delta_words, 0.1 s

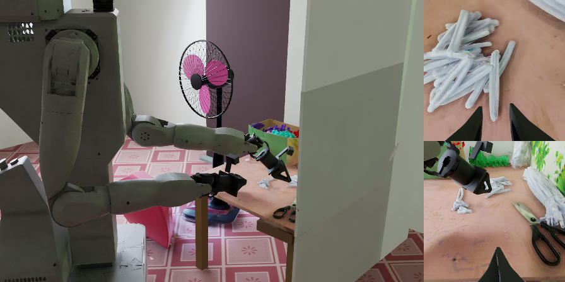R 118 753 1621, 71 26 65, 68 1 -74, 0. L 314 841 1847, 70 71 -2, -4 0 -100, 26. Base. Camera 879, 0 34 94, 100 0 0

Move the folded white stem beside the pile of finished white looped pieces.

R right 0 L right 4 down 5 away 1 tipaway 0 open 1 B500500500
